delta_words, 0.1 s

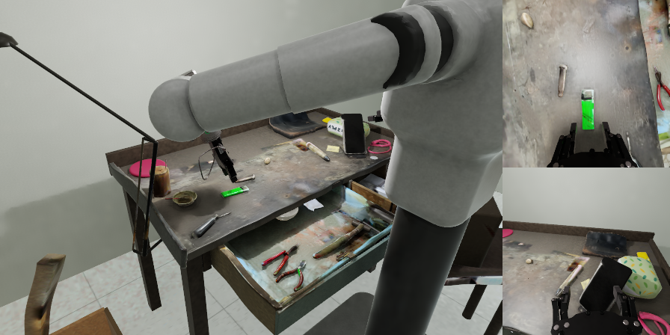R 422 373 1055, -74 28 61, 64 1 77, 70. L -63 471 826, 30 94 16, 49 -1 -87, 41. Camera 542, 0 48 88, 100 0 0

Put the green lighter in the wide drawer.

L right 3 down 7 away 3 tipaway 0 open 1
